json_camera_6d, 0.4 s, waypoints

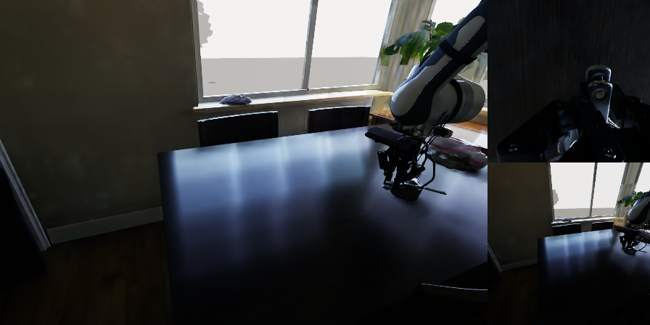R 461 64 742, -1 89 45, -37 -42 83, 25. Camera 444, 1 -90 -44
{"arm": {"position": [0.461, 0.064, 0.742], "rotation": [-0.927, 0.157, -0.340, -0.374, -0.422, 0.826], "gripper": 0.025}}

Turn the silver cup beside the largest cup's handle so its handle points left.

{"arm": {"position": [0.461, 0.061, 0.735], "rotation": [-0.928, 0.153, -0.340, -0.373, -0.411, 0.832], "gripper": 0.000}}
